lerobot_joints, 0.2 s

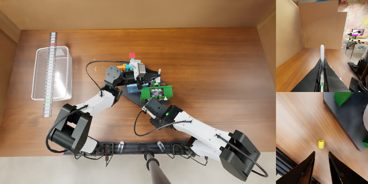R joints 48 76 40 -45 1 -2, 147 -80 50, 10 11 -99, 77 -63 1, 35. L joints -25 96 46 59 58 -7, 305 -64 276, 9 -99 9, -100 -9 1, 8. Camera 29 18 894, 30 0 -95, -1 -100 -1
{"right_j1.pos": 48.0, "right_j2.pos": 76.2, "right_j3.pos": 39.6, "right_j4.pos": -44.7, "right_j5.pos": 0.7, "right_j6.pos": -2.0, "right_grip.pos": 35, "left_j1.pos": -25.3, "left_j2.pos": 95.7, "left_j3.pos": 46.2, "left_j4.pos": 58.6, "left_j5.pos": 57.8, "left_j6.pos": -7.2, "left_grip.pos": 8}

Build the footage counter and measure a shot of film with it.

{"right_j1.pos": 48.2, "right_j2.pos": 80.6, "right_j3.pos": 38.8, "right_j4.pos": -40.2, "right_j5.pos": 0.8, "right_j6.pos": -1.7, "right_grip.pos": 34, "left_j1.pos": -25.3, "left_j2.pos": 95.7, "left_j3.pos": 46.2, "left_j4.pos": 58.6, "left_j5.pos": 57.8, "left_j6.pos": -7.2, "left_grip.pos": 0}
